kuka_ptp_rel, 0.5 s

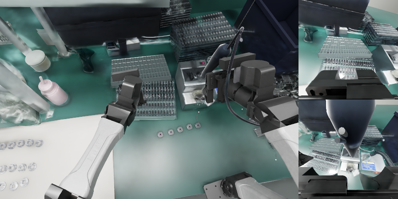R joints -1 71 72 -41 -1 1, 335 -330 246, 77 -6 -64, -9 -100 -2, 74. L joints -36 129 116 -27 -11 -25, 461 -81 132, 69 -35 -64, -28 -94 21, 11. Camera 150 -13 788, 39 -14 -91, -35 -94 0

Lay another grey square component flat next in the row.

L: PTP_REL {A1 2.58, A2 8.77, A3 12.36, A4 -6.17, A5 0.40, A6 5.91}
L: GRIP(11.5)
